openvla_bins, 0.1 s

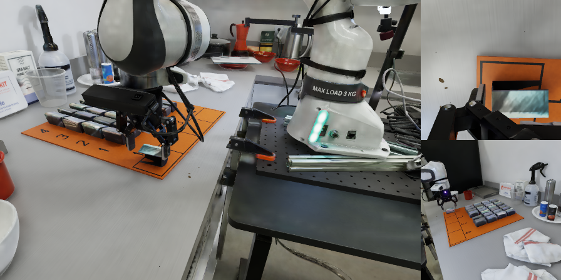R -145 33 563, -5 88 47, -93 -22 30, 88. Camera 350, 5 -87 -50

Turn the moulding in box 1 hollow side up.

128 128 128 128 128 128 255
